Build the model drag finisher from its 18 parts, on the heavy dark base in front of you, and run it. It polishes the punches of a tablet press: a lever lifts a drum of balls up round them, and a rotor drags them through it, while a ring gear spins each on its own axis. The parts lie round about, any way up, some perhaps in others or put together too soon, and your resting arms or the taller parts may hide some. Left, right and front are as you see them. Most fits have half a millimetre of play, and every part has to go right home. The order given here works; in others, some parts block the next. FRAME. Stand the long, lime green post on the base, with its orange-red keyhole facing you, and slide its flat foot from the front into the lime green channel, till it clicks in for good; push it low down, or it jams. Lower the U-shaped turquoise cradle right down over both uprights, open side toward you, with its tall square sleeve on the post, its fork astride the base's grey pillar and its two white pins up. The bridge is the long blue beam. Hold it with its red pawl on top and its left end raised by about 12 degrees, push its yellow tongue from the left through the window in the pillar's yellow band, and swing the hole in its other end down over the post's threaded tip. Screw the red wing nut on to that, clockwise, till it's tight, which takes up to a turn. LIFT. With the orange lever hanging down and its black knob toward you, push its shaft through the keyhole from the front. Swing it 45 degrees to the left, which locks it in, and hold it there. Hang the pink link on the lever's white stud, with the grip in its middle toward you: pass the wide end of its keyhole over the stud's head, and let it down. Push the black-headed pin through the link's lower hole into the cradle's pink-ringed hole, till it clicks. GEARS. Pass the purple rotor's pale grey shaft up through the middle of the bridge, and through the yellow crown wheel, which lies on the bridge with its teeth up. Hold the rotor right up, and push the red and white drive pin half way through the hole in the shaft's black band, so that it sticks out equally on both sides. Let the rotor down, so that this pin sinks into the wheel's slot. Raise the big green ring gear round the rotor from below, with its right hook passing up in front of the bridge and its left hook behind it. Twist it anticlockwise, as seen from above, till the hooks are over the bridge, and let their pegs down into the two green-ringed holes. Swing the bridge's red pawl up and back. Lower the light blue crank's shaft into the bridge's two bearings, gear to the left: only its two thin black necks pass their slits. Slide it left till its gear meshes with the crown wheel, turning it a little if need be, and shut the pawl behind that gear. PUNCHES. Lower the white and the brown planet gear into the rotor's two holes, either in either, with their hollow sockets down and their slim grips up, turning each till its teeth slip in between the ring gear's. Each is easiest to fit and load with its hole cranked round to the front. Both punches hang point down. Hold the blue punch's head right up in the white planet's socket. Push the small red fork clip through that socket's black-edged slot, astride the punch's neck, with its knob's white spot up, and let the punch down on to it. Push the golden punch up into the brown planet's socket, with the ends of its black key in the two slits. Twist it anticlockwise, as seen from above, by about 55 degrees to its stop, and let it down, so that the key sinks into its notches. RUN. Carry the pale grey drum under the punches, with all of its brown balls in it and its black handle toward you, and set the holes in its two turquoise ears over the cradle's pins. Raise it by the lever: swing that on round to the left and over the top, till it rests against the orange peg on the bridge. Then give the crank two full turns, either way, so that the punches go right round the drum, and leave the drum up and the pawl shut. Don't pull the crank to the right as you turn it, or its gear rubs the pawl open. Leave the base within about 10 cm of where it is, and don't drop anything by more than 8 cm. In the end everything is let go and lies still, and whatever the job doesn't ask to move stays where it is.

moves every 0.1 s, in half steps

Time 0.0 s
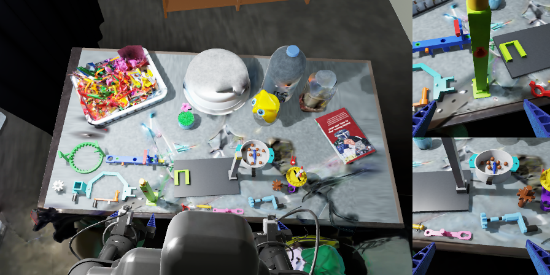C566 R556790301491559580600503509104e568726183 L448790306517557580598500479103e427728189

L503500499e499500502
L512502501499502497500e495504504
L525504503497504493500e488508511
L535508502496506492500e480512515
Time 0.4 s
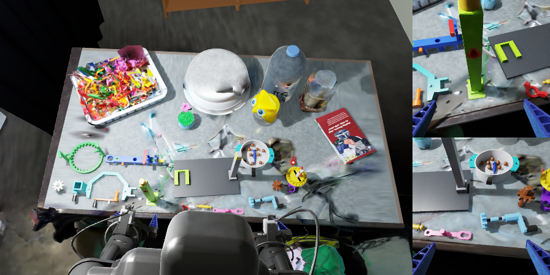C566 R556790301491559580600503509104e568726183 L452791307520558579597497478103e425729190

L545512502496508492500e476514520
L553514500494508491500e471516524
L558514497492508490500e467516531
L563516493492510490500e462516534
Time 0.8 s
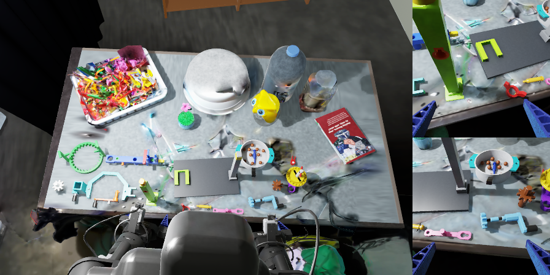C566 R556790301491559580600503509104e568726183 L462793306528560575596489473103e419732196

L563518490491512492500e460518540
L559520485490512493500e457516545
L553520483490510493500e456514550
L547522481491510496500e455512554
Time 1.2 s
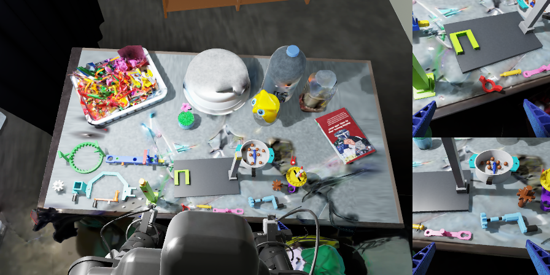C566 R556790301491559580600503509104e568726183 L474797303536563569593482468103e410735205

L538524480493508500500e455510559
L526526479493506503500e454506563
L516526480493506503500e456502564
L503524485497504505500e457498565
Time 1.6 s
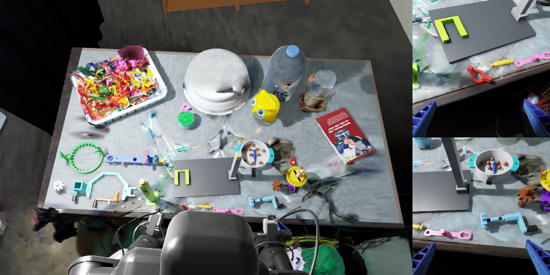C566 R556790301491559580600503509104e568726183 L478802300538566565592481466103e401735218

L490524490498502506500e458492568
L480520494500500507500e461488568
L470516501503498509500e463484567
L465512505506498509500e466480564
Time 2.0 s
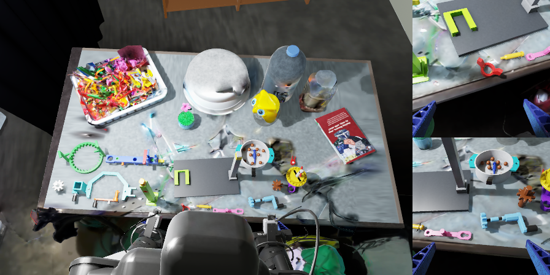C566 R556790301491559580600503509104e568726183 L473806299533568566593486467103e393733231

L456508511508498506500e468474560
L450504516510496507500e470470557
L445500520510496507500e474468555
L448492522512496504500e476466549
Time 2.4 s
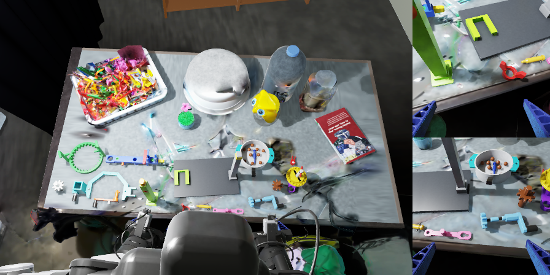C566 R556790301491559580600503509104e568726183 L463806303529564572595491470103e387726242

L447488524513494502500e479466544
L450486524512496501500e483468539
L453484526512496501500e484468533
L457482524512496501500e488470528
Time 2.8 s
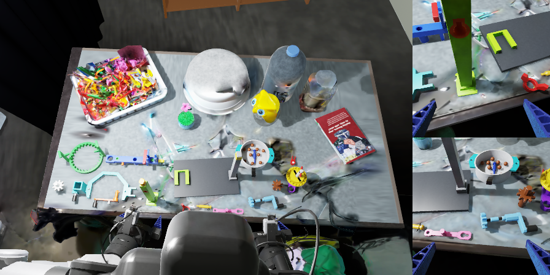C566 R556790301491559580600503509104e568726183 L453802308526557578596493473103e383720250

L462482520510498500500e490472525
L467482516508498498500e492476519
L474484513507498500500e493482514
L482490512504498501500e496488509
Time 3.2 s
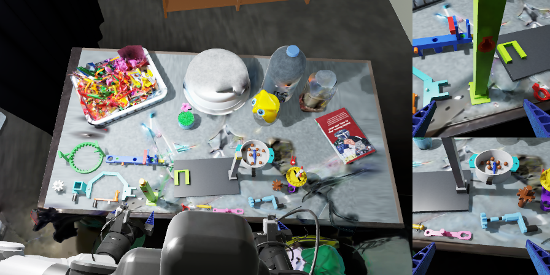C566 R556790301491559580600503509104e568726183 L447799311525552581597494475103e382715253

L490494508e498492506
L495498504e501496503
hold
hold
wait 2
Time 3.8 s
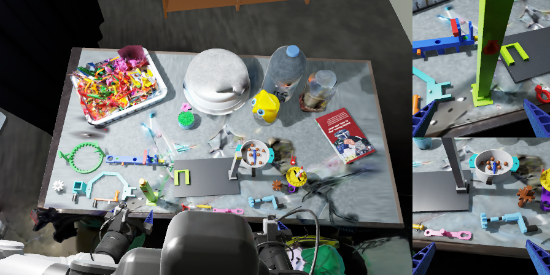C566 R556790301491559580600503509104e568726183 L446799311525552582597494475103e381714254

L498504503503500499480
L498508506504500498480
L498518506504500498469
L500522507507498497479
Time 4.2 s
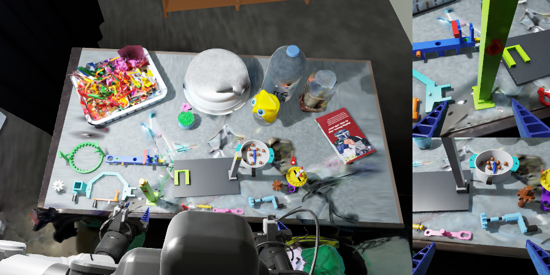C566 R556790301491559580600503509104e568726183 L446800313525549584597493475071e382717254

L502526508507498497470
L502528508507498497479
L507542517510492500485
L512550521511488502495
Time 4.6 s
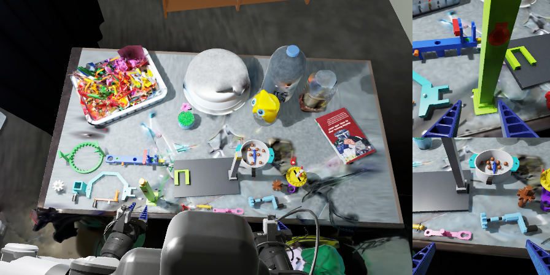C566 R556790301491559580600503509104e568726183 L447808316522543587597494478043e387725253

L514546519509490501500
L507530515507492500500
L506522512505492503500
L509520511502490504500
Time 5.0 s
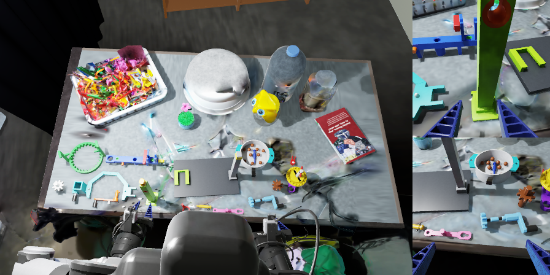C566 R556790301491559580600503509104e568726183 L449814319516539591599496484043e394735252

L509520511501490503500
L508516510501492503500
L507512507501494503500
L505510506501496503500
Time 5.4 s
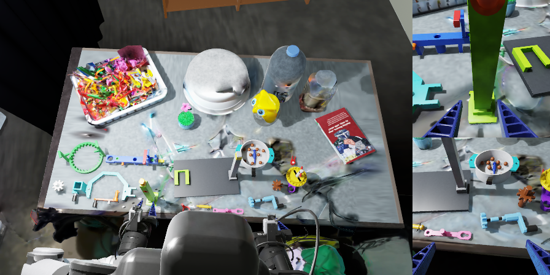C566 R556790301491559580600503509104e568726183 L451817321511539591599498489043e398739252

L503508507501496503500
L503506507
L505506506501496503500
L505508506501494503500
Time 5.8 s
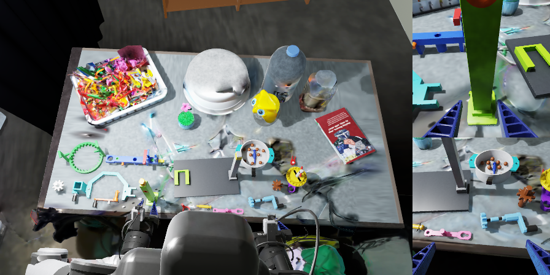C566 R556790301491559580600503509104e568726183 L452818322508539592600500492043e401741252

L504506505
hold
hold
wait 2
L505508518
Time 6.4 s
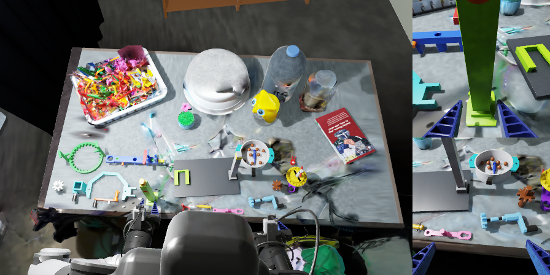C566 R556790301491559580600503509104e568726183 L452819323507539592600500493043e402742252

L505516535
L502510528
L501508520
L504512522
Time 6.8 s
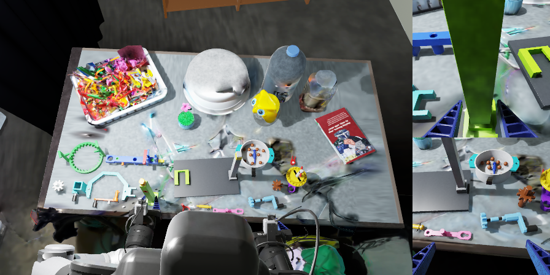C566 R556790301491559580600503509104e568726183 L453822328507539592600500493043e404743255

L502508518
L500502507
L502502501
L502502501498502499467
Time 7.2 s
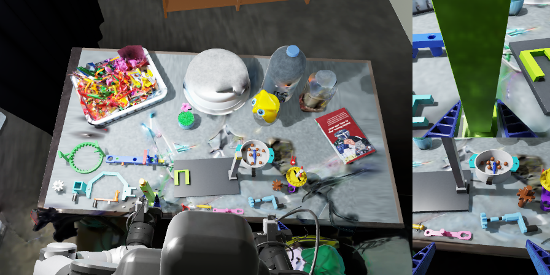C566 R556790301491559580600503509104e568726183 L453822330507539592600500493036e405744256

L502502501498502499467
L499500502500500500480
L501500498501500498487
L501500498501500498487
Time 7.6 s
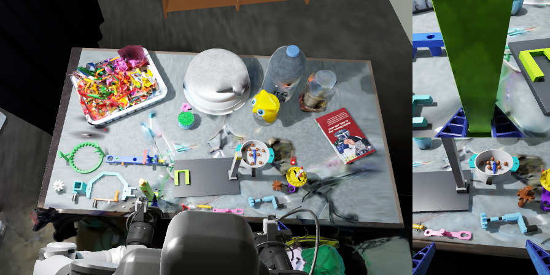C566 R556790301491559580600503509104e568726183 L453822330507539592600499492024e405744256

L500500500500500500487
hold
hold
L500480500
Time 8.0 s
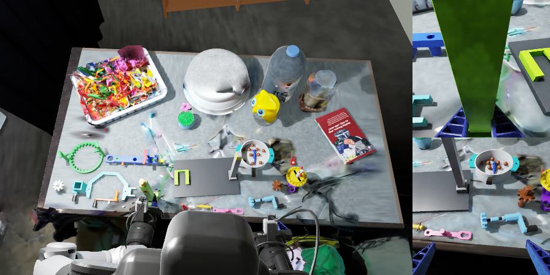C566 R556790301491559580600503509104e568726183 L453822330507539592600499492024e405743256

L500458500
L501462503
L503480502
L500494500
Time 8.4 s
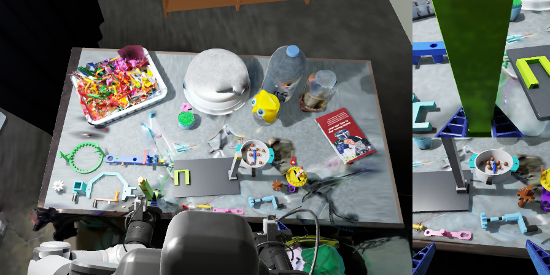C566 R556790301491559580600503509104e568726183 L453817330507539592600499492024e402741256

L499496502
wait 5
L527492507500496500490
L557486513500494500490
L579482516499492497490
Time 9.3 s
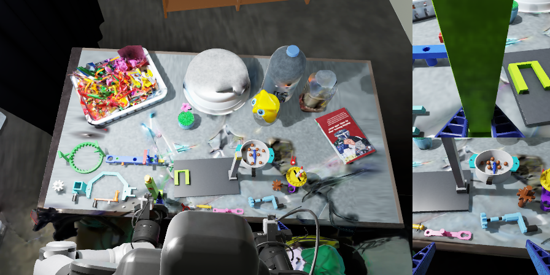C566 R556790301491559580600503509104e568726183 L460815331504539592600500496024e407744257

L545490512
L546492510501494498490
L555492511502490501490
L567490512501490498490
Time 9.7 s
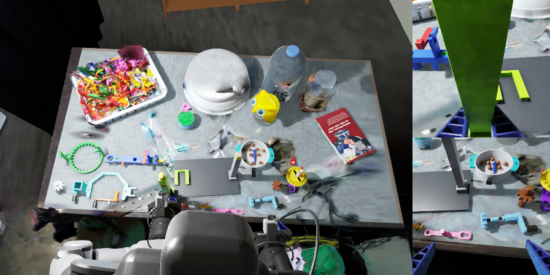C566 R556790301491559580600503509104e568726183 L471813333499539592600499502024e417749258

L541494511500492500490
L532506507
L529514503499496502490
L527516499498496499490
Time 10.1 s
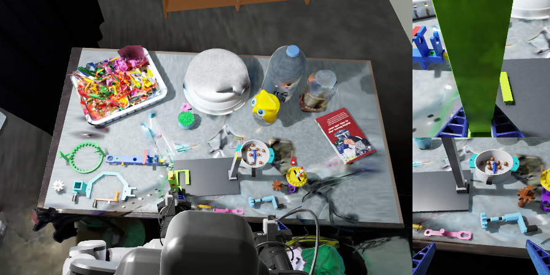C566 R556790301491559580600503509104e568726183 L478814334495539592600500505024e425753259

L520512502
L516510501500498500490
L518508503
L513506502500498500490
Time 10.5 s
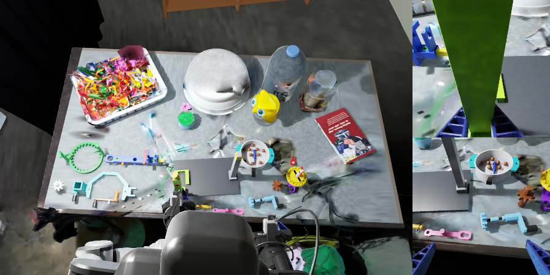C566 R556790301491559580600503509104e568726183 L481816334494540592600500507024e430754259

L511504502
L512504501
L509504501
L506506502
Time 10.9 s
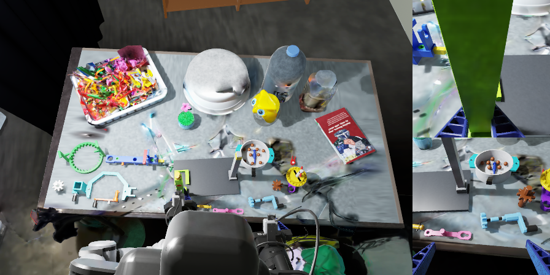C566 R556790301491559580600503509104e568726183 L482817334493540592600500508024e432754259

L506506502500498500490
L506504502
L503502502
hold
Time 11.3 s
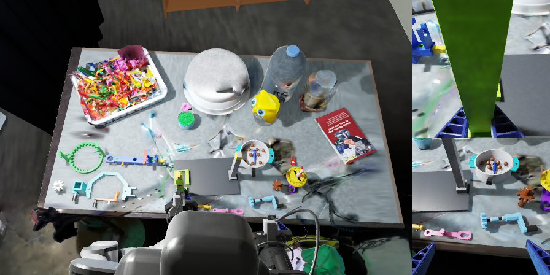C566 R556790301491559580600503509104e568726183 L483818335492540591600500509024e433755259

hold
hold
L503502502
L503506502
L502508504
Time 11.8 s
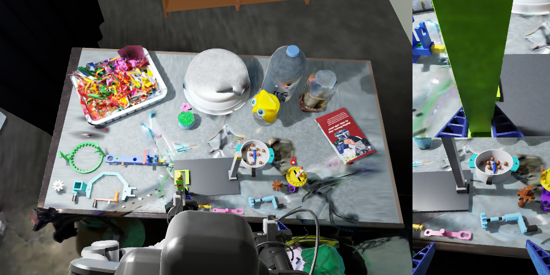C566 R556790301491559580600503509104e568726183 L483818335492540591600500509024e434755259

L502508504501502498490
L502506508
L498502511
L496500512
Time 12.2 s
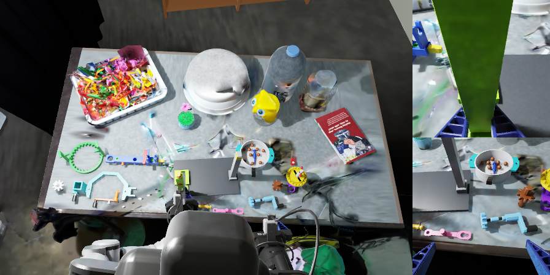C566 R556790301491559580600503509104e568726183 L483819337494539592600499508024e434754260

L498500511
L498500511
L498500511
L498500511
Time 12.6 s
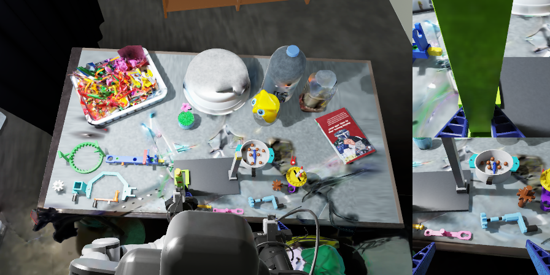C566 R556790301491559580600503509104e568726183 L483819338493539592600499508024e434754261

L499500512
L499498509e501496516
L499498504e501496513
hold
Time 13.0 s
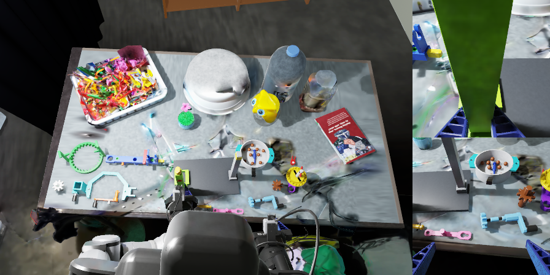C566 R556790301491559580600503509104e568726183 L483819340493540592600499508024e434754263

hold
hold
L501498513
L500498524
L498498530
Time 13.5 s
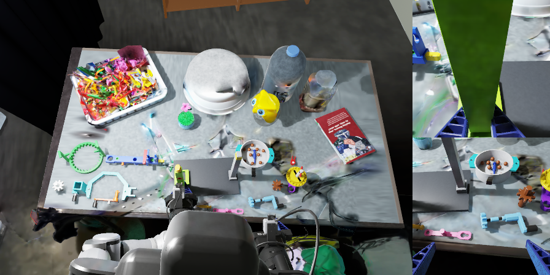C566 R556790301491559580600503509104e568726183 L482819342493540592600499508024e434753264

L498498530
L500498529
L499498526
L499498519
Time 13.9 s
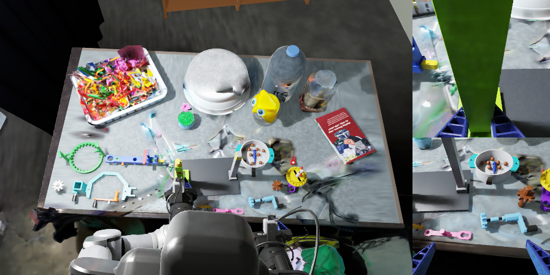C566 R556790301491559580600503509104e568726183 L482819347493540592600499508024e435752267

L499498516
L500498514
L500498514
L500498510
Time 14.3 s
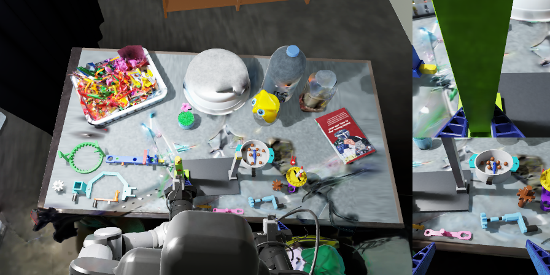C566 R556790301491559580600503509104e568726183 L482819350493540592600499508024e436752268

L500498510
L500498514e503494517
L501498513e503494517
L502496508
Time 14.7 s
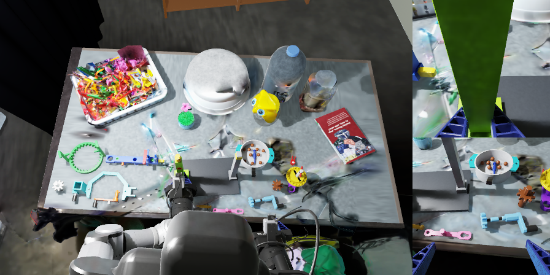C566 R556790301491559580600503509104e568726183 L482819351493540592600499508024e436751270

L501498503
hold
L501498503
L501498503
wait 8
R494480523508488503488 L501498503500500500518
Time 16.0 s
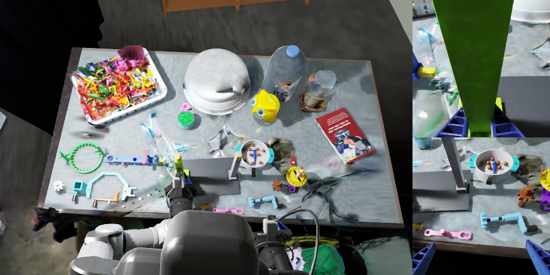C566 R555790302489558581599504511101e570726184 L482819352493539592600499508026e436751270

R488462545514476505488 L501498503500500500518
R495470538512484501493 L499502497499500502513
R495470538512484501486 L498508492
R490462546514476505487 L497506493
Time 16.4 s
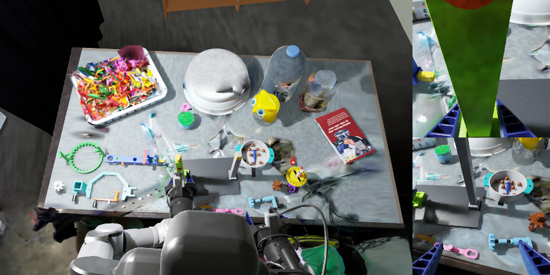C566 R553783310476550583597505525084e584726190 L482818352494539592600499507040e436751270

R495470535512482504493 L498504496
R495470535512484501487 L500498486
R490462546514476505487 L501494474
R494470537512482504493 L502496480
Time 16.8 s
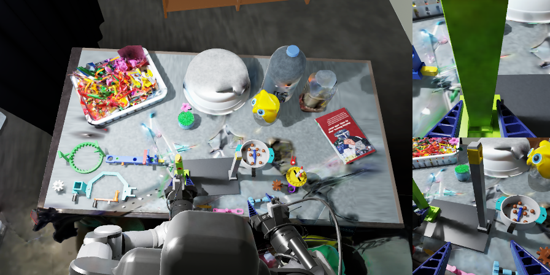C566 R551776318462542583592505540068e601722202 L482818349493539592600499508040e435752269

R497474537512484501486 L502496487
R488462545514476505487 L500494486
R492470536511482502493 L502498489
R493474534511484502487 L502498489
